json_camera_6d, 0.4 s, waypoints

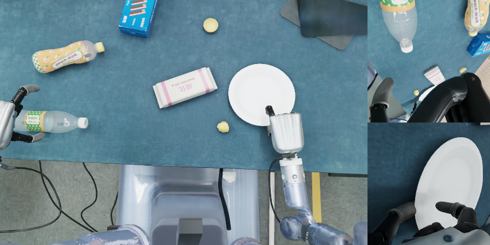R 253 -14 837, -16 -38 91, -17 -90 -41, 20, tips 7 97 112, -4 117 141, -12 77 84, -30 81 77, -49 79 77. L -362 -24 689, 57 -20 80, 0 -97 -24, 101, tips 7 63 137, 13 155 141, 24 86 75, 39 85 65, 53 88 52. Camera 849, -1 -19 -98
{"right": {"position": [0.253, -0.014, 0.837], "rotation": [-0.972, 0.223, -0.078, -0.174, -0.897, -0.406], "gripper": 0.020, "thumb": [0.007, 0.097, 0.112], "index": [-0.004, 0.117, 0.141], "middle": [-0.012, 0.077, 0.084], "ring": [-0.030, 0.081, 0.077], "little": [-0.049, 0.079, 0.077]}, "left": {"position": [-0.362, -0.024, 0.689], "rotation": [-0.824, -0.136, 0.550, -0.001, -0.970, -0.242], "gripper": 0.101, "thumb": [0.007, 0.063, 0.137], "index": [0.013, 0.155, 0.141], "middle": [0.024, 0.086, 0.075], "ring": [0.039, 0.085, 0.065], "little": [0.053, 0.088, 0.052]}}

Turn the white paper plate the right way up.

{"right": {"position": [0.258, 0.011, 0.832], "rotation": [-0.971, 0.223, -0.081, -0.172, -0.898, -0.405], "gripper": 0.028, "thumb": [0.007, 0.097, 0.111], "index": [-0.004, 0.117, 0.141], "middle": [-0.012, 0.077, 0.084], "ring": [-0.030, 0.081, 0.077], "little": [-0.049, 0.079, 0.077]}, "left": {"position": [-0.362, -0.024, 0.689], "rotation": [-0.824, -0.136, 0.550, -0.001, -0.970, -0.242], "gripper": 0.101, "thumb": [0.007, 0.063, 0.137], "index": [0.013, 0.155, 0.141], "middle": [0.024, 0.086, 0.075], "ring": [0.039, 0.085, 0.065], "little": [0.053, 0.088, 0.052]}}
